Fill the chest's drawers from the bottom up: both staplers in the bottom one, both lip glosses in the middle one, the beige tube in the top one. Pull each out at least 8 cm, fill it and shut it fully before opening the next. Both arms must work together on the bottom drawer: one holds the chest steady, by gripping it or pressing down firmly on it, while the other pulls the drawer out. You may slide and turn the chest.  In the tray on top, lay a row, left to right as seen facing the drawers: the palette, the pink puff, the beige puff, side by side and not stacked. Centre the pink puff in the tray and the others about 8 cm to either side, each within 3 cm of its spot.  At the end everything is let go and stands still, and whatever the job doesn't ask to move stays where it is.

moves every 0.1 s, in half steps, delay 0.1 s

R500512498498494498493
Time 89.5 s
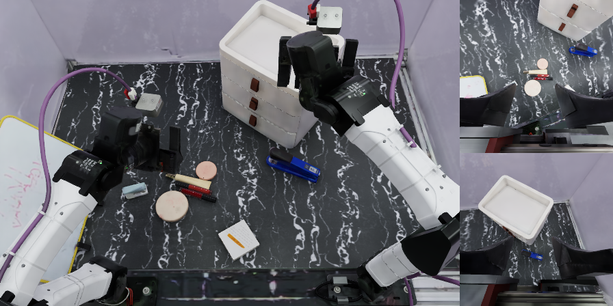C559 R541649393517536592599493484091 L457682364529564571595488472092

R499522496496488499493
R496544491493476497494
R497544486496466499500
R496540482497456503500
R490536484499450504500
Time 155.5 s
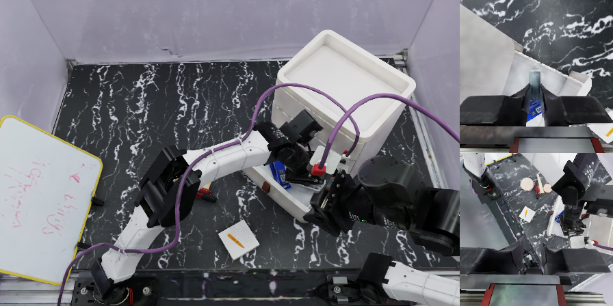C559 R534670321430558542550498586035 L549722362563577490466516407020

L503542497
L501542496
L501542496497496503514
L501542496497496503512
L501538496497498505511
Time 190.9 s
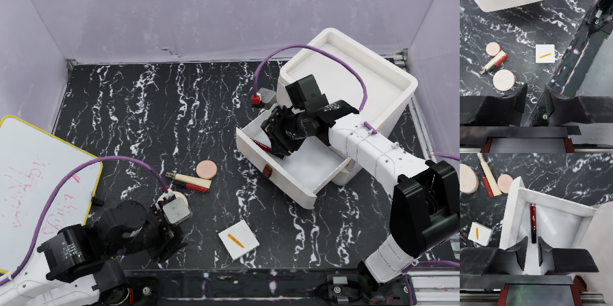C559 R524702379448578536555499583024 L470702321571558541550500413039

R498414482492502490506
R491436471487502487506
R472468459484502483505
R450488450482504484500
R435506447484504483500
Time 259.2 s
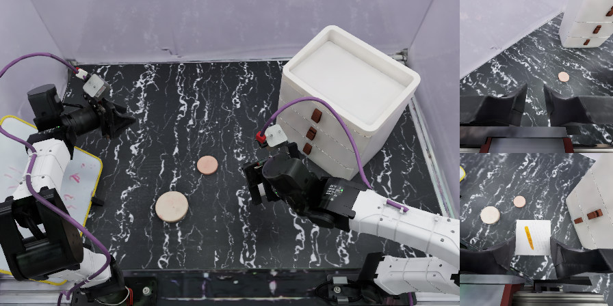C559 R516693354463555575589499545077 L433685394571526565568498426040

R537400565497470497490
R533404566495470497490
R529406567495470497490
R529408567496470499490
R534416570496470501490
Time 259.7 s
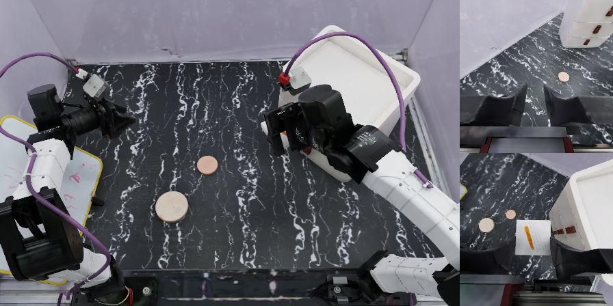C559 R527672372462555574588498547077 L433685394571526565568498426040

R537420574496468501490
R534438568497468503490
R528454561497468503490
R522468552497468503490
R506476527499470504490
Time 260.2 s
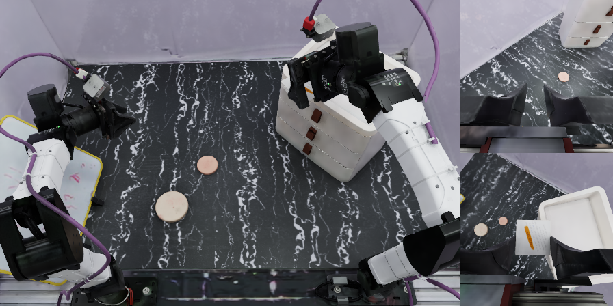C559 R539659391459557571586498551077 L433685394571526565568498426040

R509478533501472506490
R515484538501472506490
R527478557504474507490
R521482549506478507490
R518492545503476505490
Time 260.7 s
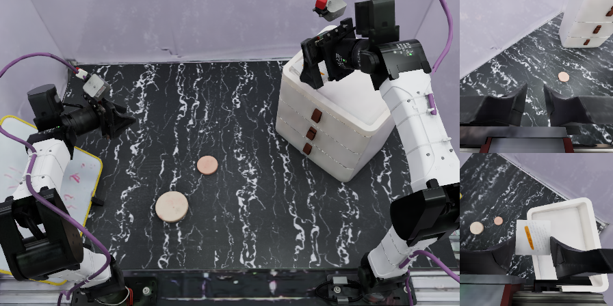C559 R546658402455559567583498556077 L433685394571526565568498426040

R515496540503474505490
R517488547506472507490
R514492536506476507490
R510498526504478507490
R502496516504478507490
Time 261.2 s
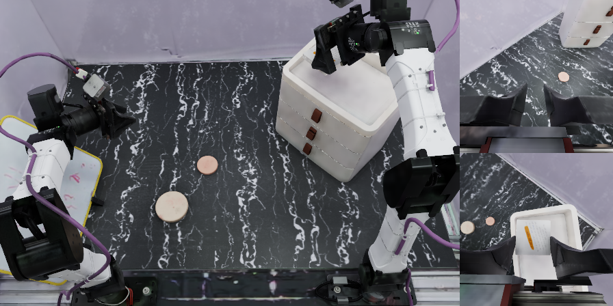C559 R553660413453560565580498560077 L433685394571526565568498426040

R500488518506478509490
R500488518506480509490
R503490514504482509490
R495488505504484509490
R493486504504484509490
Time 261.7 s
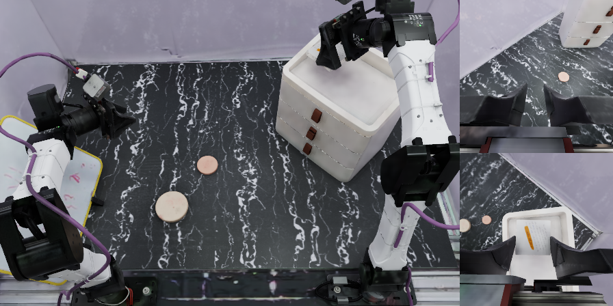C559 R556662417450560562577498563077 L433685394571526565568498426040

R493486504506484509490
R495484507506484509490
R498488509506484509490
R497488507504484509490
R492488502504486509490
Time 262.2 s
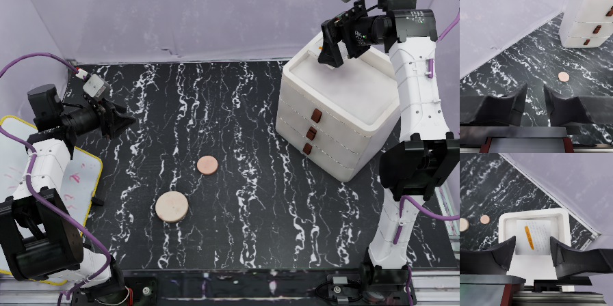C559 R557662420449560562576498564077 L433685394571526565568498426040

R489486496504486509490
R486484493504486509490
R486482493506486509490
R486482493507486511490
R486482493507488511490
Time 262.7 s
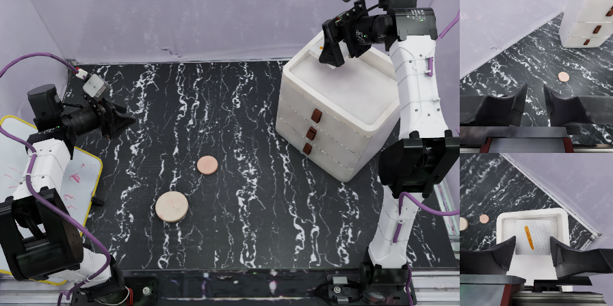C559 R557663420449561561576498565077 L433685394571526565568498426040

R488482494506488509490
R489484496506490507490
R491488496503492505490
R493490497503496503490
R496492499
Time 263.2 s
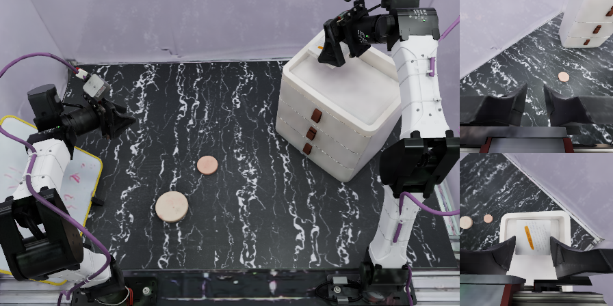C559 R556662420444558559572501569077 L433685394571526565568498426040

R500492500
R502494500
R502494500
R502494500
R502496500
R502494500
R502496500
R502496500
R502496500
R502496500
R502496500
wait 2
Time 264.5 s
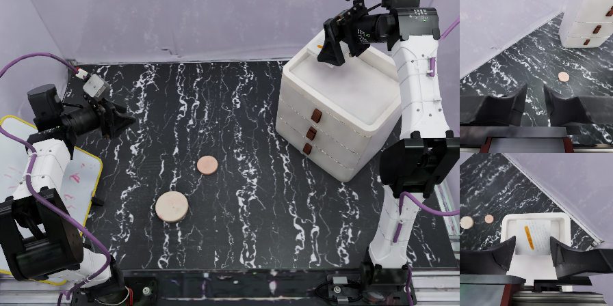C559 R556661420443557559572500570077 L433685394571526565568498426040

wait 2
R500512500
R500524498
R500542498
R498554498
R497546503
R498542509
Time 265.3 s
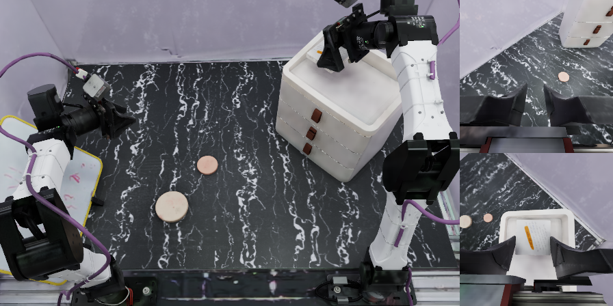C559 R556665418443557559572500569077 L433685394571526565568498426040

R497538507
R497532503
R496530501
R496528501
R496532499
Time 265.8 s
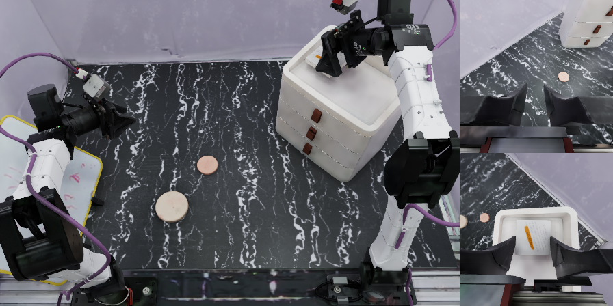C559 R556670420443557560572499569077 L433685394571526565568498426040

R490530502
R487524507
R485520507
R489520507
R489522505
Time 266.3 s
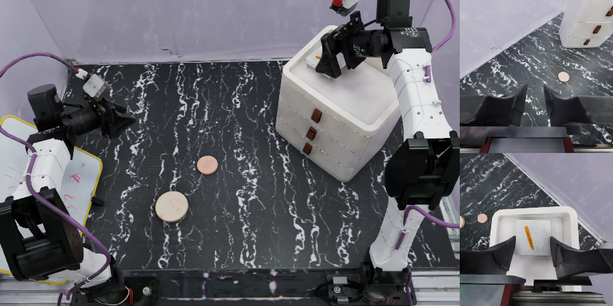C559 R556671420444556561573498569077 L433685394571526565568498426040

R489522505
R489522505
R488522503496500501514
R490522502496500501514
R494522501494500501512
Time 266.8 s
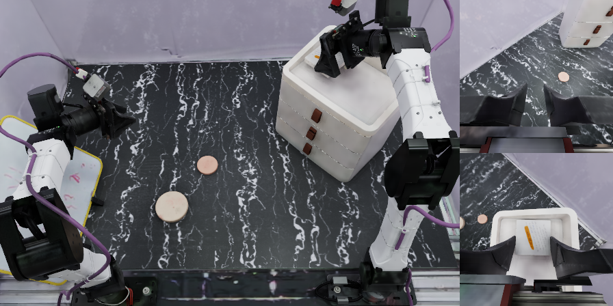C559 R555670421444555561573498569083 L433685394571526565568498426040

R500524498492500500500
R502522498492500500500
R502522498494500499500
R502522498494500499500
R502520498494500499500
R502510500
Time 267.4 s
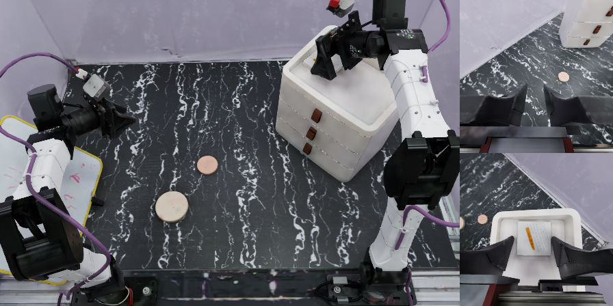C559 R555672421443556561573499569090 L433685394571526565568498426040

R502504500
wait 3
R503484497
R503470495
R505446493
R502422491
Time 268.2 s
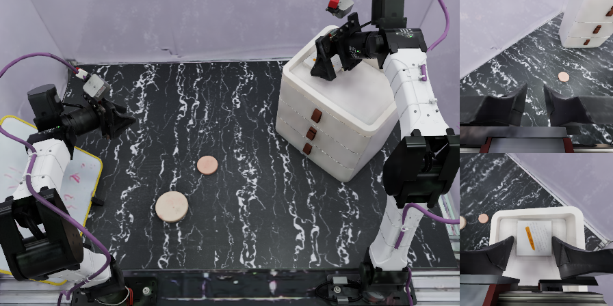C559 R555673421443558559573501569090 L433685394571526565568498426040

R489416480504498499488
R474424465502498500488
R453450447498498498491
R435464439
R435462439
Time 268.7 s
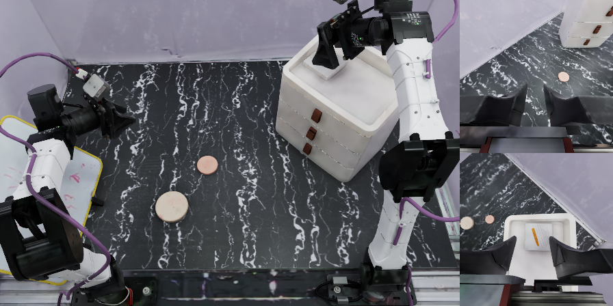C559 R551663418443558558572501569078 L433685394571526565568498426040

R436452432
R440444434509502502500
R436444434511502502500
R449450454511502502500
R446462459511504502500
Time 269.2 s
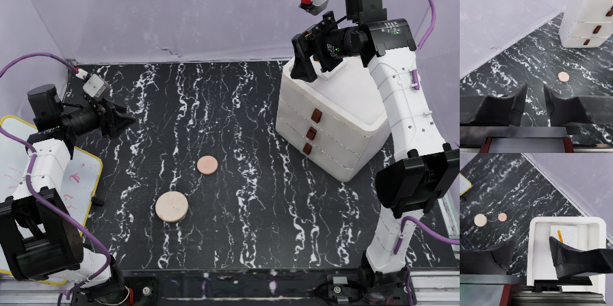C559 R537661406442562554570502572078 L433685394571526565568498426040

R444474461511506502500
R434484453509506502500
R444474461511504504500
R447478473515506505500
R450490480515508505500
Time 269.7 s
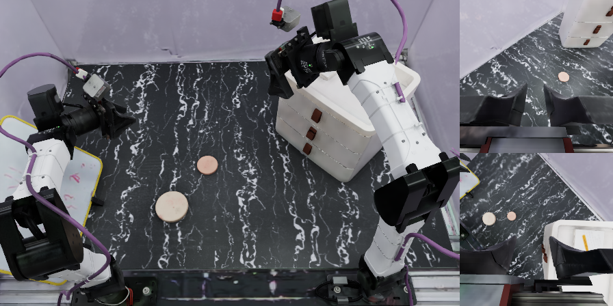C559 R524663396443565551568503573078 L433685394571526565568498426040

R444510478513508503500
R451500484513506505500
R453504492515506505500
R459508501516508507500
R454520498516508507500
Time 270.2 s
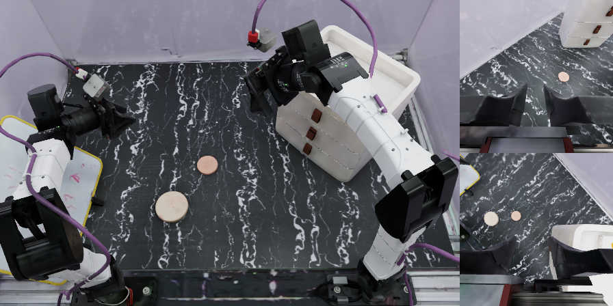C559 R515672391446567550569502572078 L433685394571526565568498426040

R459508499514506509500
R455510500516506509500
R456508506516506509500
R449524503516506509500
R458512503514504509500
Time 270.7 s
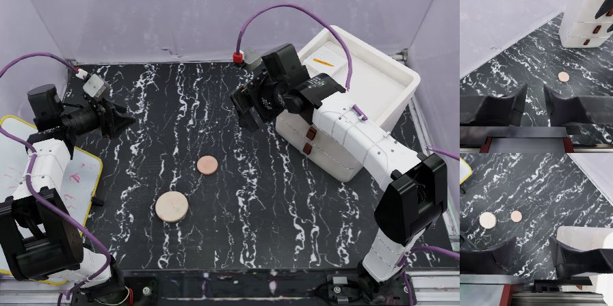C559 R508684388448569550570501572078 L433685394571526565568498426040

R454520506514506509500
R453524509512506508500
R444542508510506508500
R452538507508506506500
R452548507507506505500
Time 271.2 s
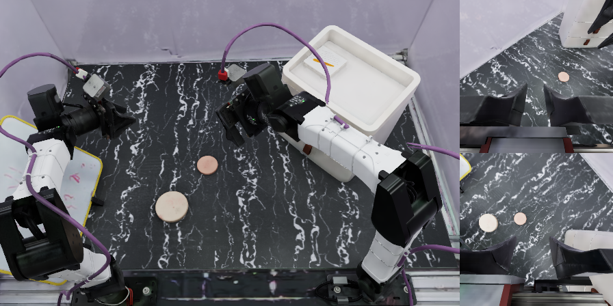C559 R501692385448568551570500572078 L433685394571526565568498426040

R453548509507508505500
R444552506508506506500
R452542507508506506500
R452546507508506506500
R450544507508506506500
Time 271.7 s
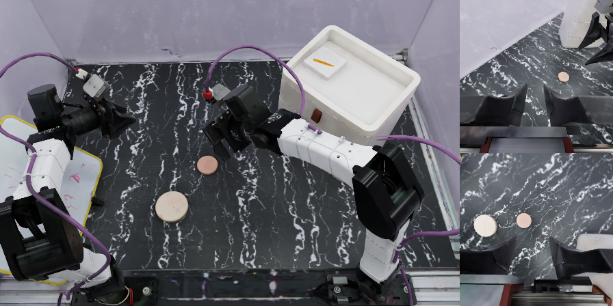C559 R492706383450571550570500571078 L433685394571526565568498426040

R446546508508506506500
R454538506507506505500
R462534506507506505500
R467522507508506506500
R469518509508506508500
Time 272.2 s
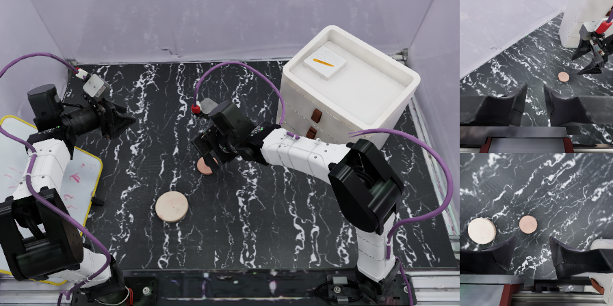C559 R485717382451572550570499571078 L433685394571526565568498426040

R471518507508504506500
R475516506505504505500
R481506508505504505500
R482502510506504507500
R482498510508504506500
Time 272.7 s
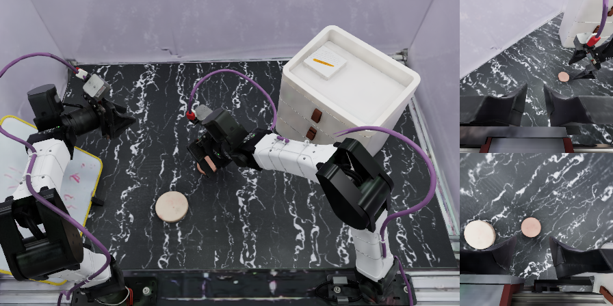C559 R482722381452572549571499571078 L433685394571526565568498426040

R478498511508504508500
R477502507508504506500
R477504507508504506500
R481500508508504506500
R486494509508504506500
